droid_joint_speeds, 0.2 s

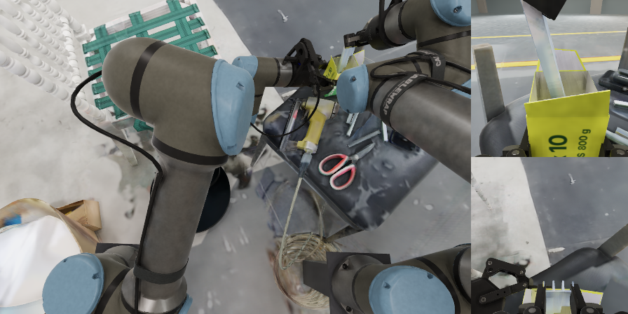R joints -74 -95 -121 -23 90 0, 594 -276 191, 52 14 -84, 26 -97 0, 25. L joints -110 -143 -96 26 41 27, 580 -263 76, 24 -91 -34, -97 -26 0, 54. Camera 76 3 759, 33 3 -95, 4 -100 -2

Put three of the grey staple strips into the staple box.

[0.00, -0.07, -0.22, 0.45, -0.01, 0.00, 1.00, 0.00, 0.00, 0.00, 0.00, 0.00, 0.00, 0.84]
